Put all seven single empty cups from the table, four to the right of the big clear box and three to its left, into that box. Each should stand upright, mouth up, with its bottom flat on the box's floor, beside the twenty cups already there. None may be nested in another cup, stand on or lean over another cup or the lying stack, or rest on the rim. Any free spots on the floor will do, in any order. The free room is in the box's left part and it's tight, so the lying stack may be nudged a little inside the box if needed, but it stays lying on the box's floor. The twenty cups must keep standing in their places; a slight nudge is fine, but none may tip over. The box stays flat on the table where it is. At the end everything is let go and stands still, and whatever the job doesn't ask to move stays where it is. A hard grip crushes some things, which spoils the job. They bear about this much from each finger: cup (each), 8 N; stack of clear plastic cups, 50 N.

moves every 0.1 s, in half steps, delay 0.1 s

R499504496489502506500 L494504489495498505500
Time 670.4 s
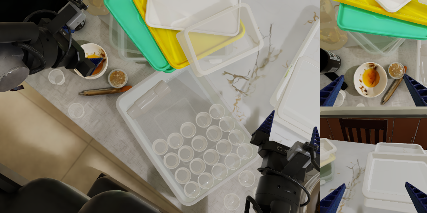C581 R581698275536526590593500462104e534690152 L455702323542582539570498428104e392681261

R498508489477506509500 L491510477492498510500
R494500489471508512500 L490510469491498512500e470468518
R490504488466508515500 L489510467489498514500e462458523
R486500487468508516500e559504570 L485516464486498515500
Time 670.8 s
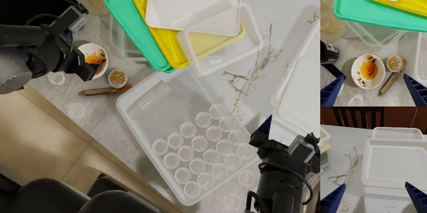C581 R580702272537546581591500458104e538692159 L452704318535587534572498430104e389678263

R481502482468508516500e560496574 L487514464487498514500
R474504476466506515500 L489512465487498514500e478464524
R469504471466508517500 L489512465487498514500e473454529
R465504464467508519500 L487514464489498514500
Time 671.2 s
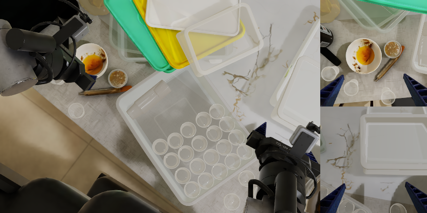C581 R576704266535570563588500452104e551689174 L449707311525593525574499433104e386672268

R460506457467508519500e692370513 L487512464489498514500
R470508440464506515500e678340508 L490510469489498512500e486460526
R466512429462508516500e621360520 L489510473489498512500e486460526
R468508430464508515500 L493506484492500507500
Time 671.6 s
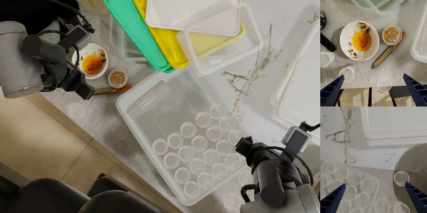C581 R566706255524588541584502446104e578670180 L447710304515597518576500435104e383665272

R461508432468506518500 L499502496
R467506444474506517500 Le484464509
R475506454481506514500e516466499 Le477452511
R489502475490504506500e511478498 L494502501
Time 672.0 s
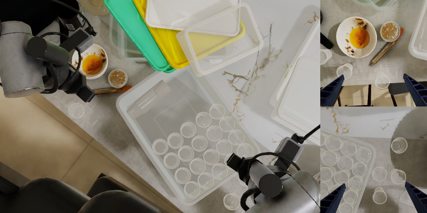C581 R558708242513597519581501442104e586657183 L447710302514598516575499434104e381660275

R499500494
hold
hold
hold
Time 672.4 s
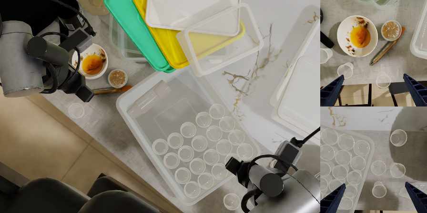C581 R557708240512598517581500441104e587655183 L446710302514598516575500434104e380658275

hold
hold
hold
hold
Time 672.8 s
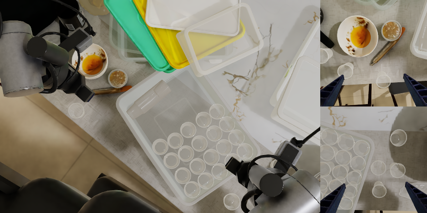C581 R557708240512598517581500441104e587655182 L446710302514598515575500434104e380658275

hold
R493512486495490503460
R484522470493480505460
R474536451488472508466e511476468
R468546440484466509485e513468470
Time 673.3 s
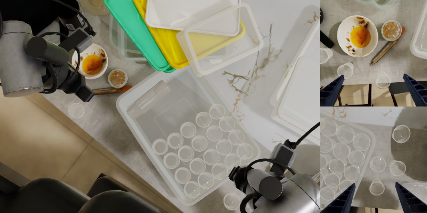C581 R555711236508599514586500449065e587655180 L446710302514598515575500434104e380657275

R471552436482464506495
R468554440482464506500
R478550460485470505500
R486546481489476504500e501496513
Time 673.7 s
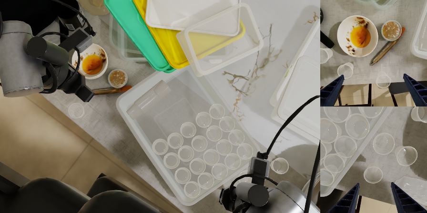C581 R549722224502600504596499474056e588652176 L446710302514598515575500434104e380657275

R493526492493490503500e506486510
R501508496
hold
hold
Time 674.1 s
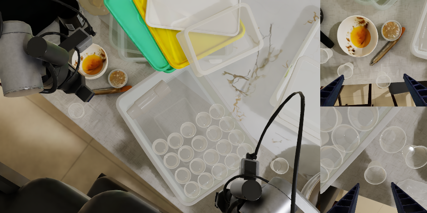C581 R548726222500600500598500481056e588652177 L446710302514598515575500434104e380657275

hold
R500516500
R502532500
R498534498 Le488462510
R498528498 Le483450511
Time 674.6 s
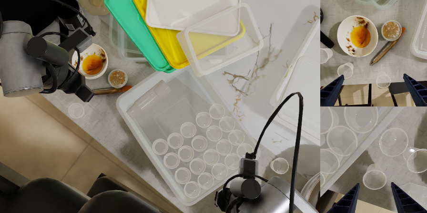C581 R549730223500600500598500481056e588653177 L446710302514598515576499434104e380657275

R498524498e502496500
R498522498e503494503
R502512498 Le490452510
R500504500 Le487442514
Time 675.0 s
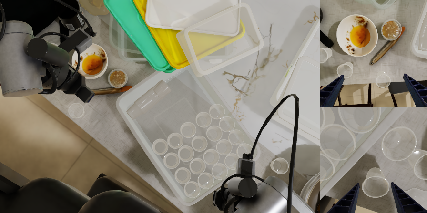C581 R548735222500600499598500481056e587654177 L446710302514598515575500434104e378652276

R500502502502500500483
R500502502502500500483
R500500498500500500491
hold
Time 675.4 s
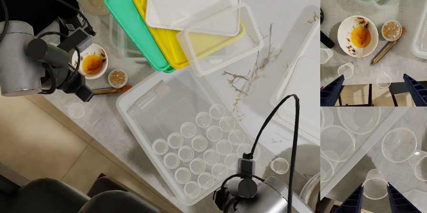C581 R548735223500600500598500481041e587654177 L446710303514598516575500434104e377647277

hold
hold
R500472500 L488506516502496498460
R500444500 L475510531505490497460
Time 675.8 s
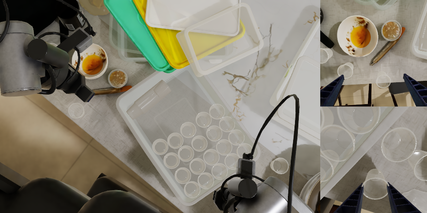C581 R548734222500600500598500481041e588653177 L446710303514598516576499435096e376646276

R499416512502494498500 L454516551510482494466
R495402513502488498500 L443522563512480492485
R470428553504476499500e503470582 L431526573511476494495
R445460586502468498500e484494630 L425528580512472492500
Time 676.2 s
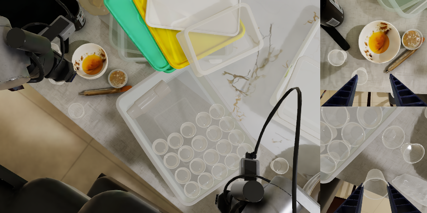C581 R546718224500600499599500487041e589647183 L437714314516596524583500444056e371647268

R429484599500466500500 L431530575512474492500
R429496601500468500500 L439532567511476494500
R429502599500470498500 L460536544511482496500
R429502599502468498500e437478613 L476540524509486498500
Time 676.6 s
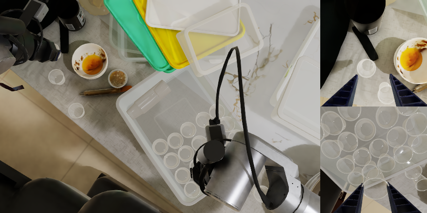C581 R532715244499600499599501512041e581649210 L424721328515592535592500460056e368651260

R427504599500468500500e432464604 L492526507502492498500
R431502602500468498500 L498508502
R435504594500472498500
R440506587500474500500 L502498502
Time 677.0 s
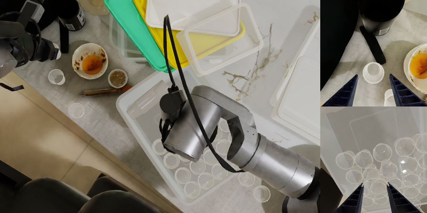C581 R516715264500600500593500536041e566645230 L421725330514592538593500464056e369654258

R458516563500480500500e443476545 L502498502
R473526541502488498500e461480528 L503498503
R491518521500494498500 L502498502
R497506505
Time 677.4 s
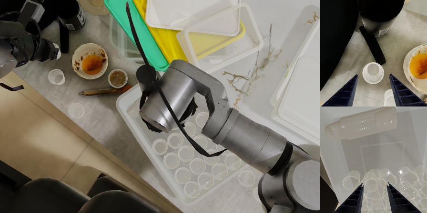C581 R508719276500600500588500548041e555642239 L422725330514591538593500465056e369654258

hold
hold
hold
R500526502 L500516502
R500552502 L499534504
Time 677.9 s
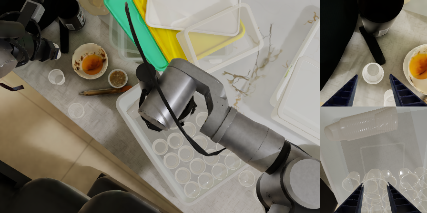C581 R508720276500600500588500548041e554643239 L422725331514591538593500464056e369655258

R501564496 L498540498
R498560498 L500534498
R500542498 L500526498
R500526498 L500522498
